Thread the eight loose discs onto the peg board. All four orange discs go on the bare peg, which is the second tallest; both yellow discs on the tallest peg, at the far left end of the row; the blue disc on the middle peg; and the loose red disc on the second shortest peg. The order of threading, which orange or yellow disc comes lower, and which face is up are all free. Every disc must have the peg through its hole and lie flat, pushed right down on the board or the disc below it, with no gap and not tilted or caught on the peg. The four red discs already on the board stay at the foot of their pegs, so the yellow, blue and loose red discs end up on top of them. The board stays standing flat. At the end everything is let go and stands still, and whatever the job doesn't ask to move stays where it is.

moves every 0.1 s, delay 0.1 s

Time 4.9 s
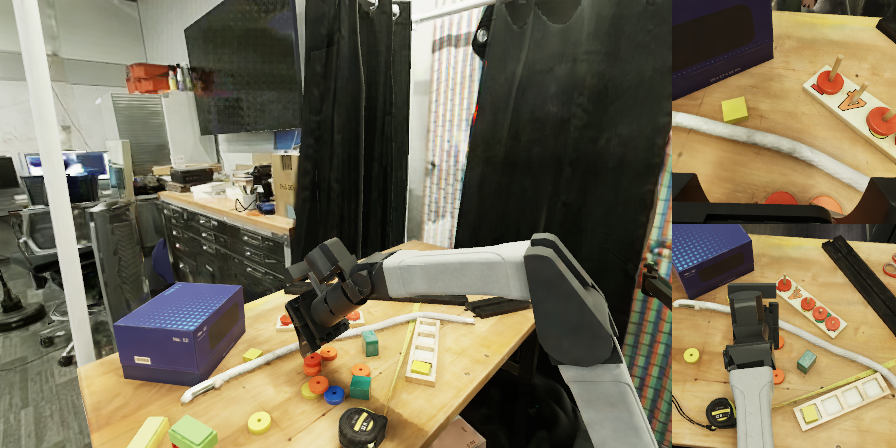C515 R483602395445567550567500574046

R502514495498497497500
R502513495498497497500
R502513495498497497500
R502512495498497498500
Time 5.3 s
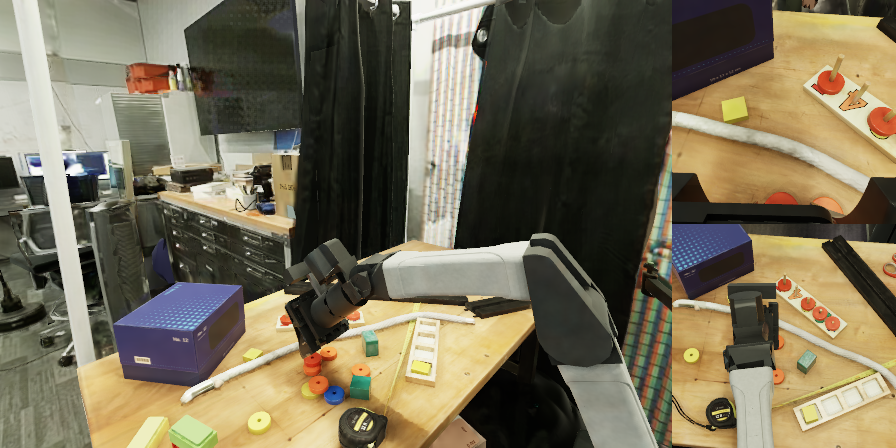C515 R483603395445568549567500574046

R502510496498498498500
R501505498
hold
hold
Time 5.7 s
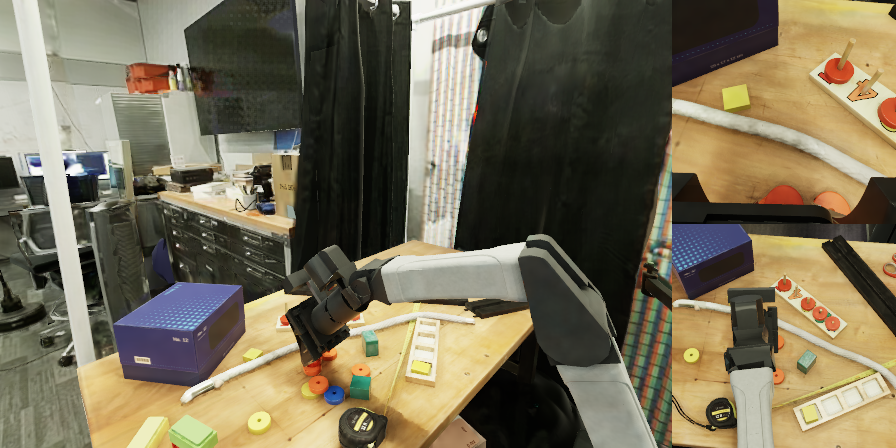C515 R484606394446570547565500576046

R500498501
R500498501
R500498501
R500498501
R500498501
R500498501
R500498501
R500498501
R500498501500500500477
R500498501500500500477
R500498500500500500487
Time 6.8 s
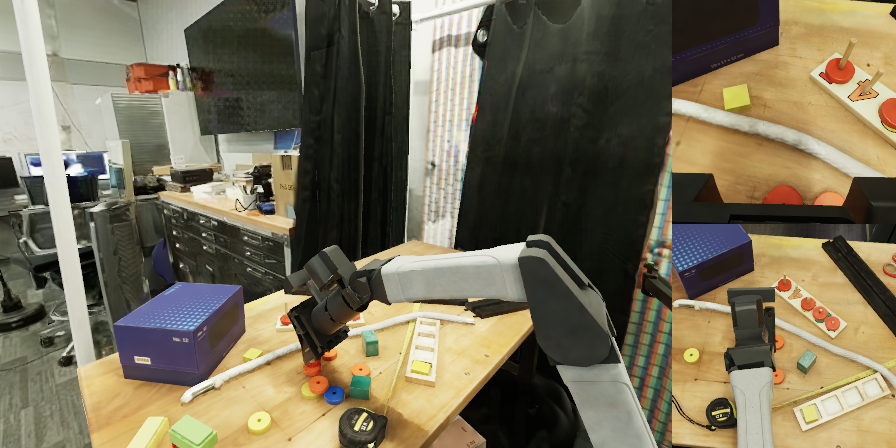C515 R484606394445570547565500576032

R500498501500500500491
R500498501500500500491
R500498501500500500491
R500487500501500501490
R501477500
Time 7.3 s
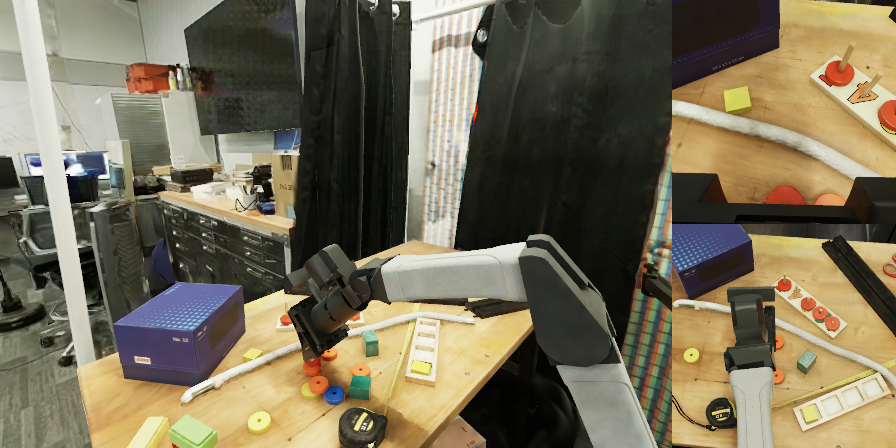C515 R483605394445569547565500576032

R507468510503504503490
R514463521504509504490
R522474530504513504490
R530482539504517503490
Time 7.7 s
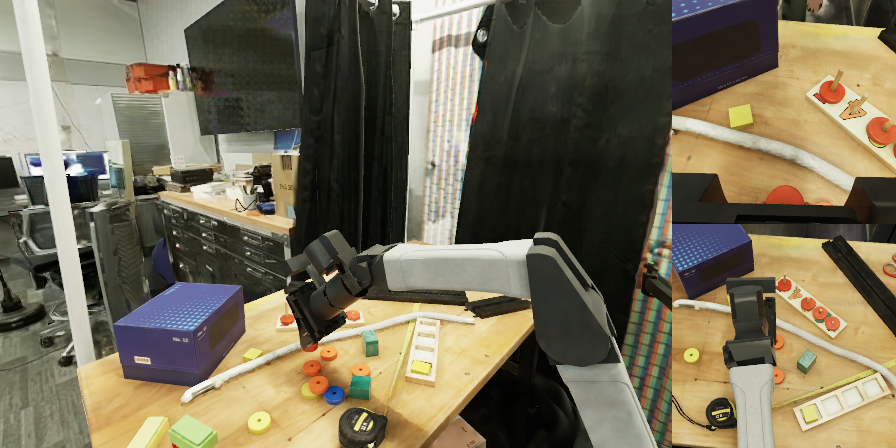C515 R484597397444566550567500574032

R529487537504518503490
R527487538505518504490
R524487538505518505490
R520487536506517506490
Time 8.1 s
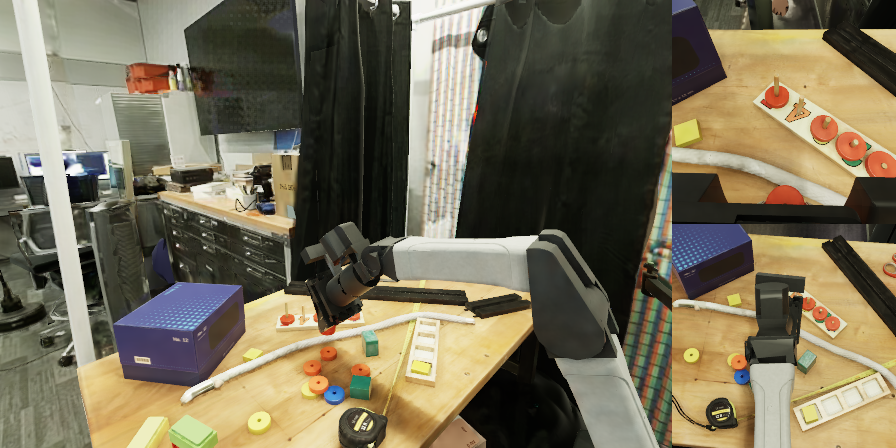C515 R493596408453565560578499562032

R516488541506517506490
R511491543506515505490
R507494540506513504490
R502500534504510503490
